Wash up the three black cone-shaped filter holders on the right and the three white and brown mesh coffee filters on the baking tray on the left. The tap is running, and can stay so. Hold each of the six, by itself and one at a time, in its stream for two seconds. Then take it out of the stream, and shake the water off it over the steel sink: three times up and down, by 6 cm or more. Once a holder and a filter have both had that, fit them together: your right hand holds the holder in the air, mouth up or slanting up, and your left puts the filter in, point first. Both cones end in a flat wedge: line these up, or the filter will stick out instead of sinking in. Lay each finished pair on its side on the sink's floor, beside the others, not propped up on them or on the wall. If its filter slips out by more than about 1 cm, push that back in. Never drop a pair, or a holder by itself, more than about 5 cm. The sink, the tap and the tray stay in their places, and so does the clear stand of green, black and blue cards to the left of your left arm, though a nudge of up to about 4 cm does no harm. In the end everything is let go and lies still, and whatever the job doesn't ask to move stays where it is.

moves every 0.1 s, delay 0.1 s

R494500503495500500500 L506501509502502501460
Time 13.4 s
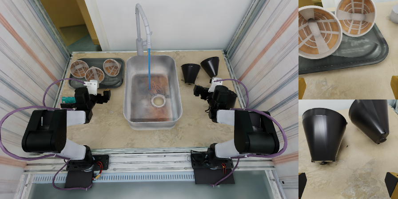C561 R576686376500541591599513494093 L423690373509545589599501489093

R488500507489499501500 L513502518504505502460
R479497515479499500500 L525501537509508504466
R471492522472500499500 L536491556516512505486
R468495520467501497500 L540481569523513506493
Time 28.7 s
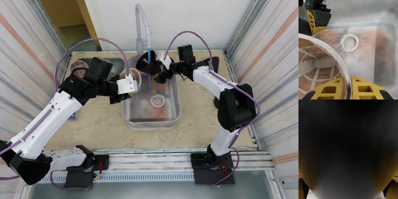C561 R502660382418549531530490595081 L478642339560572536518531407003

L502483498506501495497
L501486496505501496497
L501491497503501497497
L501498498
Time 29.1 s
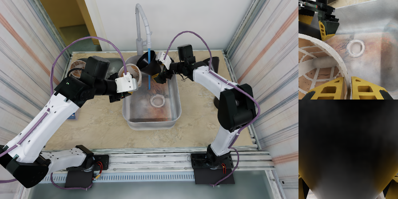C561 R502660382418549531530490595081 L478638339563567540519536409003

L502503499
L502504498
L501504498
L501504499
L500504499
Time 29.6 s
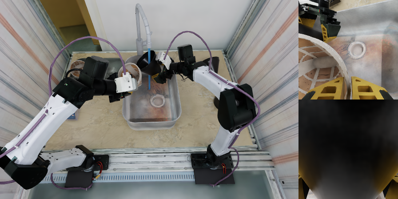C561 R502660382418549531530490595081 L478637338564566540519537409003

L500504500
L500504500
L500504500
L500504500
R499503491500498498490 L496491500500501502497
R498506483500496496490 L492477500502502502497
R496512465499492492490 L485452500504504502497
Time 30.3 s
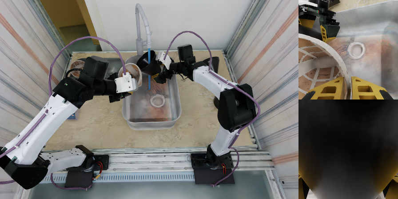C561 R501660382418549530529489595081 L478636338564566539517537409003

R495519447498488488490 L478431500507506502497
R497523435497485485490 L477437497506506503497
R501521432498484484490 L481456491503506504497
R506516444499487486490 L488487487497505505497
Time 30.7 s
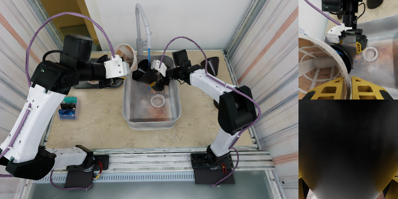C561 R497665370418555519515488598081 L474614341566560545516548414003

R510516455499490487490 L492503489494503505497
R512462469498495489490 L494508492494501504497
R513407478498498491490 L495505495496500503497
R512407485500500494490 L495500497
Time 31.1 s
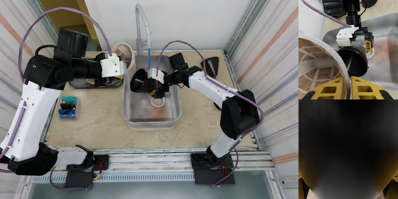C561 R495657361422562510503487599081 L472613339566563541511546412003

R513444482499500495490 L496499498
R517562474489501490490 L497499498
R516638479485501489490 L498500499
R512618485490501491490
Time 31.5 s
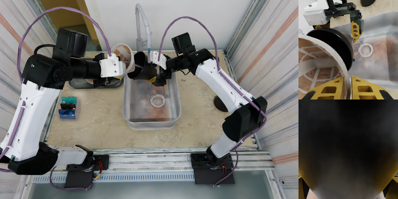C561 R497655357423563509502489599081 L471613338565564540510545411003

R505555497501501497490
R496445512510501503490
R497384508510500503490
R501397501506500501490
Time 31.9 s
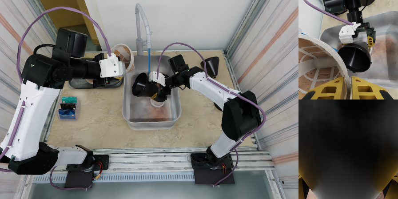C561 R497662358424564508502490599081 L471613338565565540510545411003

R508448488499500497490
R515569477486501491490
R514640478483501489490
R511618484489501492490
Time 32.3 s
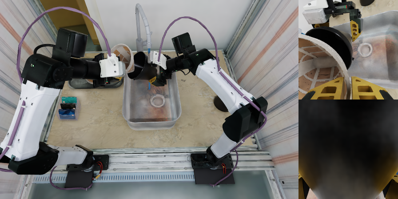C561 R496647359422561513503483599081 L471613338565565540510545411003

R504553497
R495445511510500503490
R497384509509500503490
R501397501505500501490
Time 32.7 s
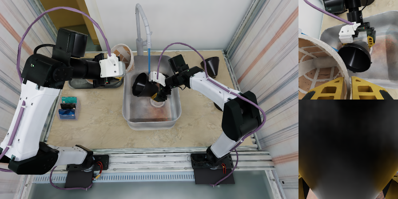C561 R496655360423563511503487599081 L471613338565565540510545411003

R508450488498500497490
R514572477486501491490
R514642479483501489490
R511618484489501492490
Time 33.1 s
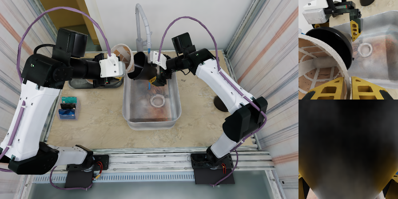C561 R497656357423564509502488599081 L471613338565565540510545411003

R504552497
R496493507510500508490
R497480501509499513490
R501476484503496520490 L506502493498503501497
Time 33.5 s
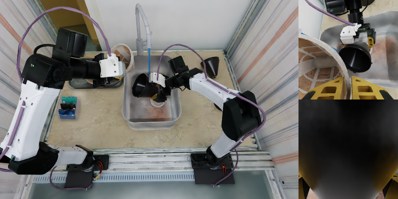C561 R497670357423563508502489599081 L471613338565565540510545411003

R503469471500493527490 L512504486495505503497
R505460467499490531490 L523508473491509506497
R503455466500488532490 L530513461487512510497
R501459471500487527490 L524517463486510511497
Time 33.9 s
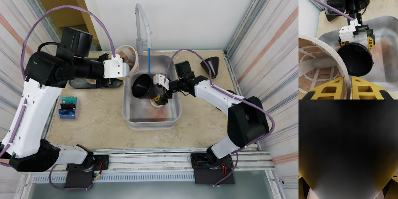C561 R498664351411546503498490599081 L477612334567566533502543410003

R502467474500488522490 L514518470487505512497
R503477481500491514490 L501516483490500510497
R505486485499495508490 L496512491494497508497
R506491488499498504490 L493510495496497506497
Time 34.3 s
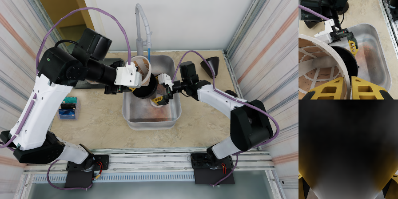C561 R497656346404527494490487599081 L484614326565573519490534406003

R506495490498499502490 L494508496497497505497
R507497491 L495507496498497505497
R507498491 L495506497498497504497
R506499493 L496505498498498504497
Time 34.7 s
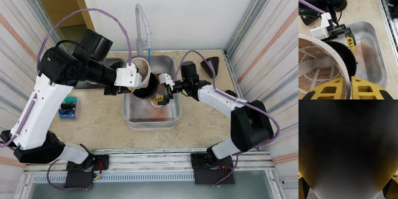C561 R497655345403524492489487598081 L483615325563575519490532406003

R503500495 L497503499499498502497
R502502498 L498502499
R501504499
R501503499
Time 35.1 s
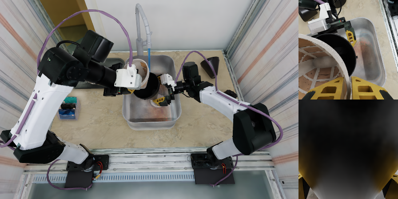C561 R498654343403523492489487599081 L482616325561577519491531405003

R500503499
hold
hold
L502507500499502500497
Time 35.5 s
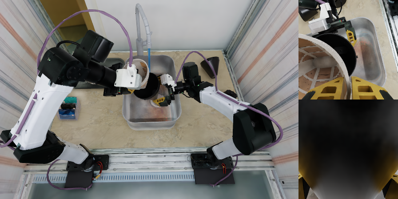C561 R499654343403523492489488599081 L482617325561577519492530405003

L503512502499503500497
L508522504500505500497
L512526506501506498497
L516527507503506496497
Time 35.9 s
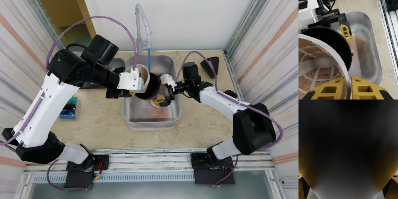C561 R499654343403523492489488599081 L483625325557581514490524404003

L520523508505506494497
L521514507506506493497
L519509506506505493497
L515504505505503494497
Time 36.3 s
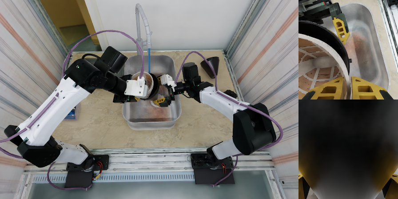C561 R499655343403524492489489599081 L486636327557582512487524404003

L512503503504503494497
L508498502504502495497
L505495501503501495497
R500498501 L504493501503501496497
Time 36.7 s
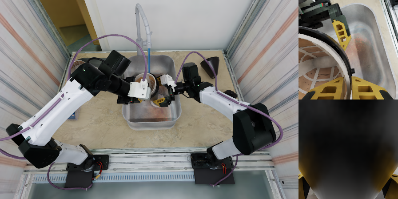C561 R499655343403524492489489599081 L489639328558580513486526404003

R500498501 L504494501502501496497
R500498501 L504494501502501496497
R500498501 L504494500502501496497
R500498501 L503494500502501497497
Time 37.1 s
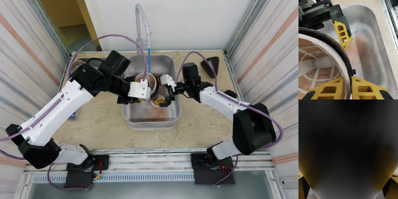C561 R499655343403524492489489599081 L489639328559580514486527405003

R500498501 L502494499501501497497
R499498501 L502495498
R499498501 L502497498
R500498501 L501498498
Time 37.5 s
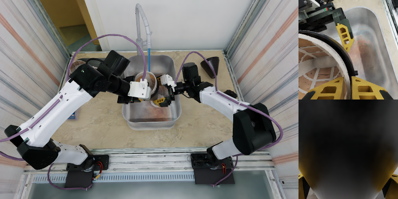C561 R499655343403524492489489599081 L490638329561578515486529405003

R500498501
hold
hold
hold
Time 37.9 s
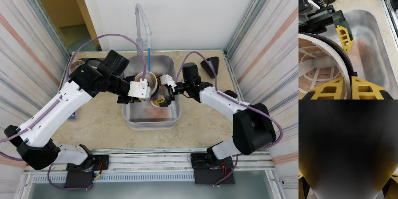C561 R499655343403524492489489599081 L490637328561578514486529405003

hold
L500501500500500501537
L500500500500500501538
L500500500500500501525
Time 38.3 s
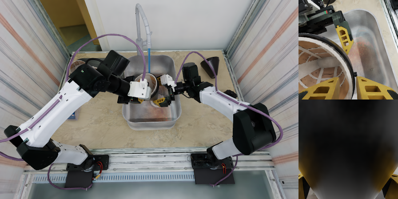C561 R499655343403524492489489599081 L490637328561578514486529405039

hold
hold
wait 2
L492491500
L486481499
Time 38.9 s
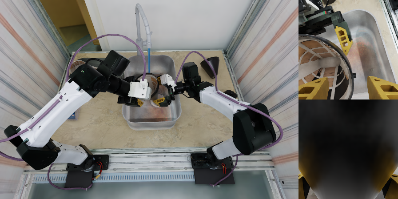C561 R499654343403524492489489599081 L490637328561578514485529405039

L467482508504493500500
L450492518506487500500
R496502502498504498490 L440512527509480501500
R492505503495508495490 L440525532511478502500
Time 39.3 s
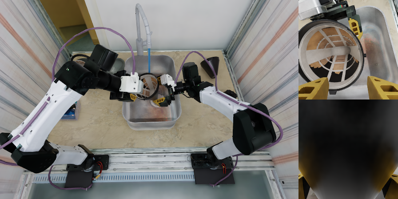C561 R499654343403524492489489599081 L480631332561575524496533406040

R485508509490517490490 L445534540514477502500
R479511514486525486490 L447534551517475502500
R475510525483533485490 L447533556520474503500
R474507537482540486490 L447528558522474504500
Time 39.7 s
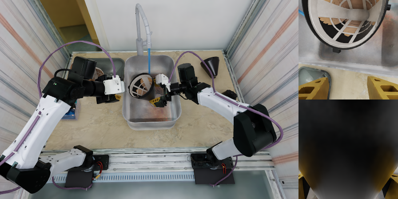C561 R494657344405532500500499600081 L462643340552574543519539410040

R477504549481546489490 L446525559523475504500
R480508555479549492490 L444523559523474505500
R484518560477550494490 L442523559523475505500
R489525561476551495490 L441521558524475506500
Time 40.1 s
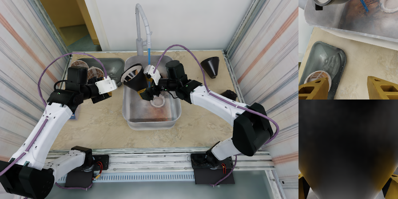C561 R484653355413541527534511593081 L446656353536568564539551424040

R495530557475551496490 L439520559524475506500
R499532552476551496490 L438522559523475507500
R505541544475549494490 L437524559522475507500
R511550537473548492490 L435522557523476507500
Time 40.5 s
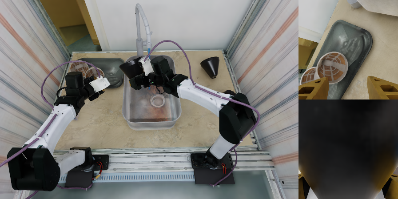C561 R478657372433553552572531562081 L427670369514558580553564444040

R518564527472545489490 L437517556523477507500
R524575519472542486490 L438514554523478507500
R525582512476536484490 L452505547520483506500
R523585508479530484490 L463499539517487505500
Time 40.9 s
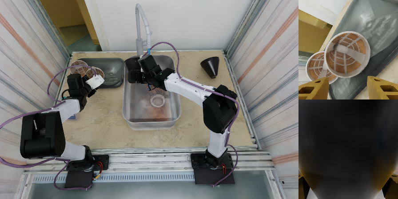C561 R479670379454569556589537528081 L413681383498550587558571460040

R519574504487522487490 L475488527514491504500
R514561503493515490490 L482480520513493503500
R511545503498510492490 L484480513511494503500
R509538503500507493490 L485486508508494502500
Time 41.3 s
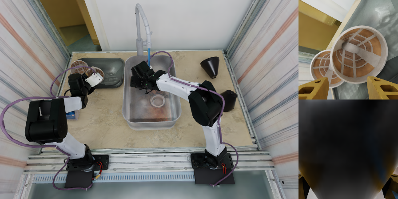C561 R482687381469580551594532507081 L409682389494543590558575468040

R508533503501506493490 L486491506506494502500
R508530502501505493490 L486493505504494502500
R508527501501505493490 L488495504503495502500
R509525501501505493490 L492498503502496501500
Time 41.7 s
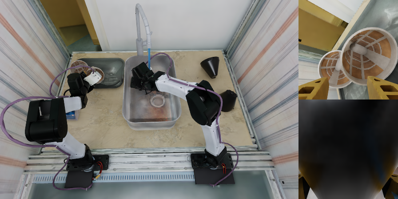C561 R482690381470581551595532506081 L407680390491539592557577473040

R509525500501505493490 L496499502
R509525500501505493490
R508523500500504494490
R506515500501503495490
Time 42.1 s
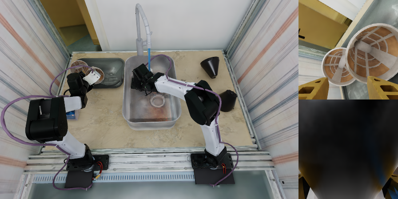C561 R483694381473581551595530504081 L405679391487537592558578476040

R504505502501502498490
R505503501
R504503500
R503503499
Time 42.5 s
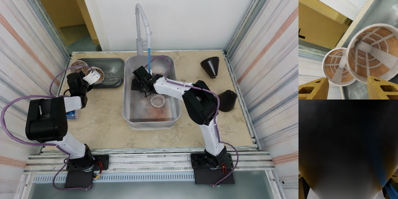C561 R484696382476581553596527502081 L405679391487537592558578477040

R502502499
R502502499
R501502498
R501502498
R501502498
R501502498
R501502498
R500502498
R501502498
R501502498499500499514
R501502498499500499514
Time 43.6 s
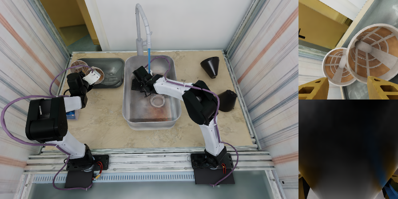C561 R484696382476581553596527502081 L405679391487537592558578477040

R501502498499500499512
hold
hold
hold
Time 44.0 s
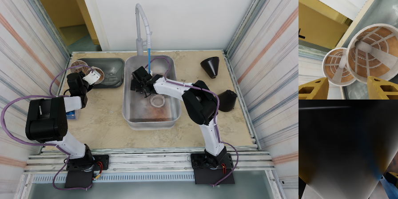C561 R484696381476582553596527502092 L405679391487537592558578477040

hold
hold
R502486495
R505474489
